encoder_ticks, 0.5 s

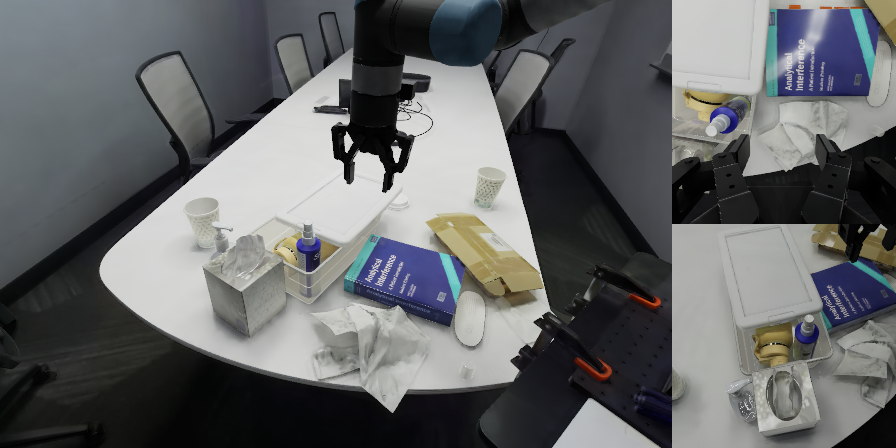R joints -177 -75 104 -120 -90 66, 543 165 301, 0 1 -100, -89 -45 0, 58. Camera 143 571 602, 63 -53 -57, -63 -78 2
36,1197,3237,688,1027,2804,58

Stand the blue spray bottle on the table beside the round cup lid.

100,1386,3081,653,1023,2965,51
